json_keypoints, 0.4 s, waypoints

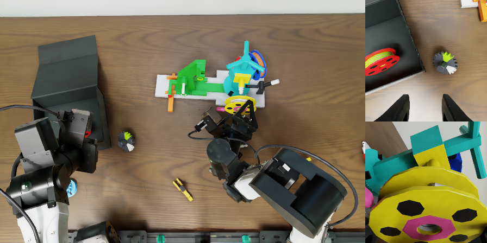R 350 -107 127, 93 -34 -10, -3 -36 93, 84. L 235 277 210, 56 -9 -82, -17 -99 0, 27. Camera 42 40 915, 33 2 -94, 0 -100 -2
{"right": {"points": [238.2, -66.2, 139.7, 351.8, -88.4, 78.7, 348.9, -125.8, 176.0]}, "left": {"points": [167.3, 287.8, 308.6, 231.0, 253.2, 210.0, 238.9, 300.1, 210.1]}}

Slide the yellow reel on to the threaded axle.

{"right": {"points": [245.0, -63.4, 145.2, 358.7, -92.2, 104.8, 356.1, -115.5, 163.3]}, "left": {"points": [167.1, 287.7, 308.6, 230.8, 253.2, 210.0, 238.6, 300.2, 210.2]}}
